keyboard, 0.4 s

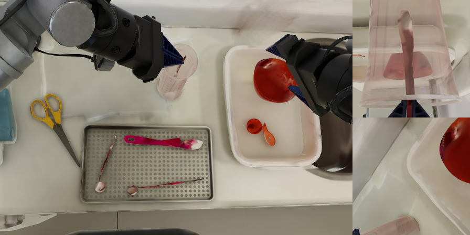R 281 594 272, -12 82 56, 63 50 -59, 91. L 95 672 312, 71 70 6, -4 -3 100, 7. Camera 837, 13 95 27, 99 -13 0

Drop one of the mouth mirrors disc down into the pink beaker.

L> f1 z14
